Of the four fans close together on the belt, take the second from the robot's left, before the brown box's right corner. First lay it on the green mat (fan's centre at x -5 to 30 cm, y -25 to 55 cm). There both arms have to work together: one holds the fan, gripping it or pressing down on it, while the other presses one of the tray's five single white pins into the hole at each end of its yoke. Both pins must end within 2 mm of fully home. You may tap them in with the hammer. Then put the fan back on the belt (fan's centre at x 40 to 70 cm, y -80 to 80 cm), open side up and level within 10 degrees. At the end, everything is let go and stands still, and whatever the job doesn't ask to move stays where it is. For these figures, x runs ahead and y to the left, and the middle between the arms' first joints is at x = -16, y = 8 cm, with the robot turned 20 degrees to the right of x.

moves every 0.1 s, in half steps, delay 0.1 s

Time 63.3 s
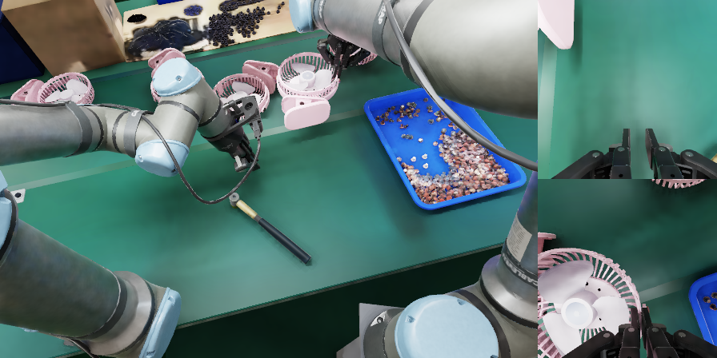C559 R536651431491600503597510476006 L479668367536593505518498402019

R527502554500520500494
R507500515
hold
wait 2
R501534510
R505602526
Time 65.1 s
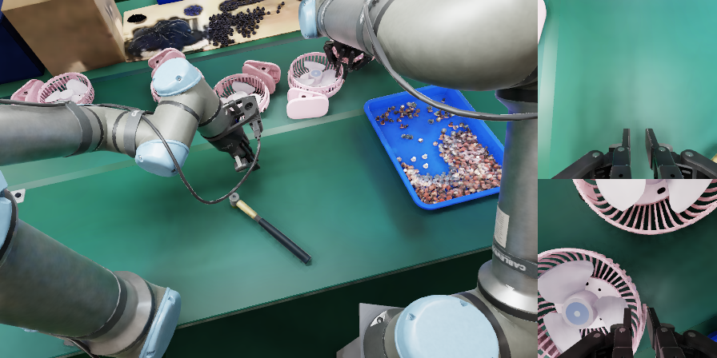C559 R540669442491600503594510468020 L479668367536593505518498402019

R498496501
R498496501
hold
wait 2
R503468501
R508412499
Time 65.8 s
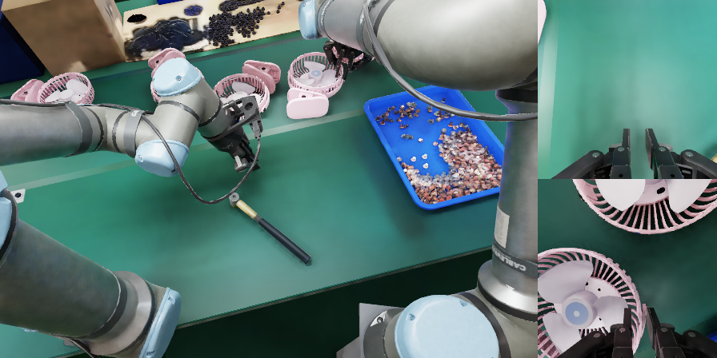C559 R540668442491600503594510468020 L479668367536593505518498402019

R511388496
R509426495
R503478497
hold
hold
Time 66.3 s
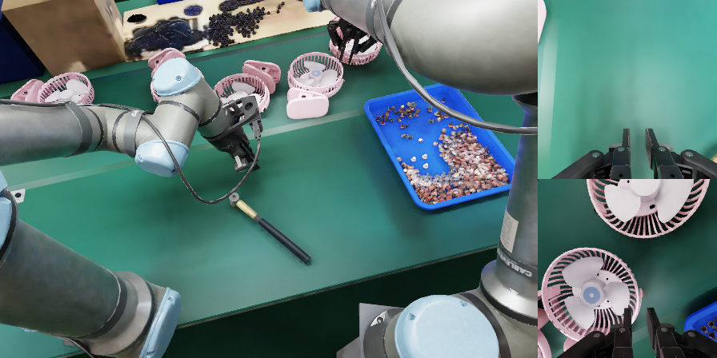C559 R541653441491600503594510468020 L479668367536593505518498402019

hold
hold
hold
hold
hold
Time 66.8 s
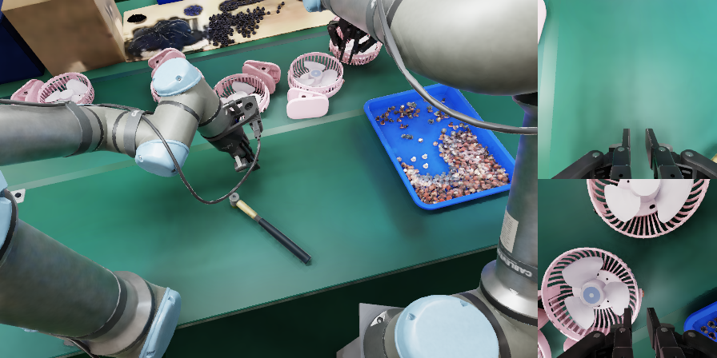C559 R541653441491600503594510468020 L479668367536593505518498402019

hold
hold
hold
hold
hold
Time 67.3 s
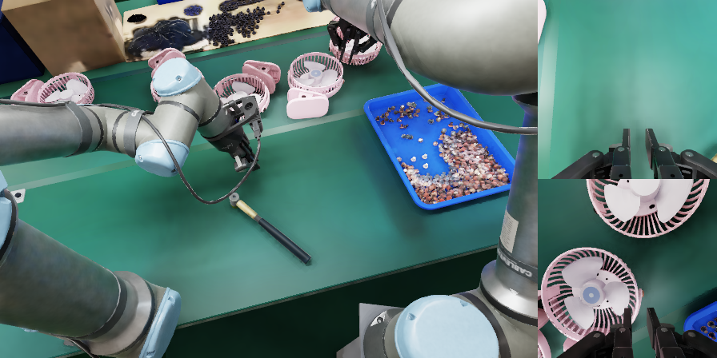C559 R541653441491600503594510468020 L479668367536593505518498402019

done
